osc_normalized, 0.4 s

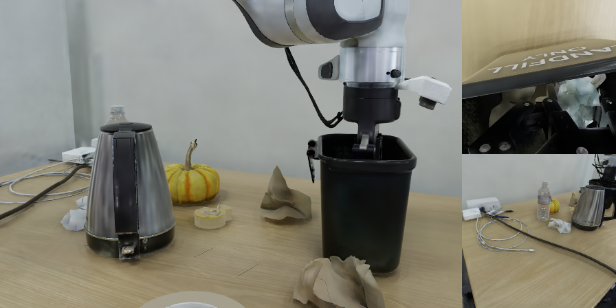R 602 -339 88, -2 -3 -100, -100 -4 2, 36. Camera -93 -432 304, 89 40 -22, 41 -91 0

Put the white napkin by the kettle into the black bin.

[-0.004, 0.001, -0.006, -0.012, 0.000, 0.001, -0.45]
